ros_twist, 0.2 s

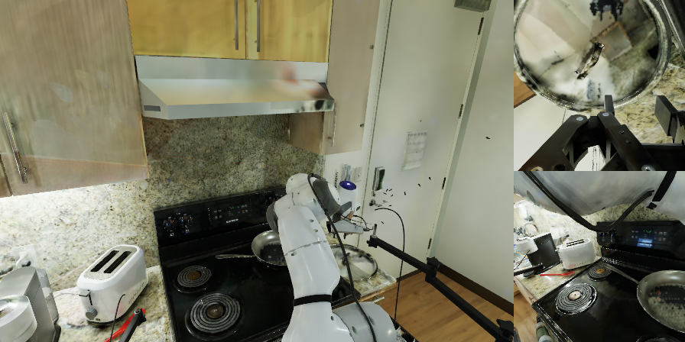R 597 -481 191, 30 -20 -93, 53 85 -2, 46. Camera -326 309 903, 89 -34 -31, -36 -93 0

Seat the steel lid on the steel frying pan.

twist: {linear: {x: 0.012, y: -0.109, z: 0.040}, angular: {x: -0.12, y: -0.25, z: -0.12}}
gripper: {position: 0.046}
